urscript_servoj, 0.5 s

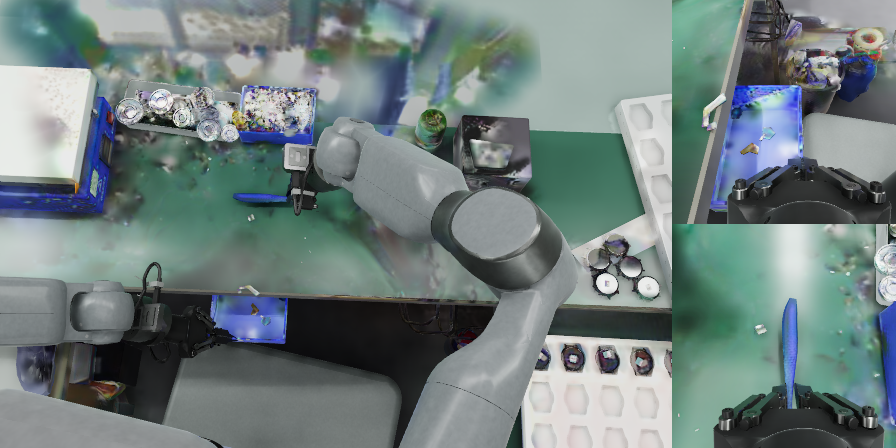R joints 23 75 -99 66 53 -12 -35, 522 44 29, 0 37 -93, 97 22 9, 11. L joints 20 -33 74 -99 -30 8 8, 248 87 -51, 12 -63 -77, -98 -19 0, 2. Camera 132 -136 1184, 30 7 -95, 23 -97 0
servoj([0.3999, 1.3118, -1.7310, 1.1548, 0.9220, -0.2152, -0.6073]) # right
rq_move(223) # right
servoj([0.3497, -0.5747, 1.2889, -1.7339, -0.5188, 0.1311, 0.1422]) # left
rq_move(248) # left

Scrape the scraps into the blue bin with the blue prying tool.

servoj([0.3505, 1.2942, -1.6950, 1.1842, 0.8726, -0.2573, -0.5768]) # right
rq_move(255) # right
rq_move(255) # left
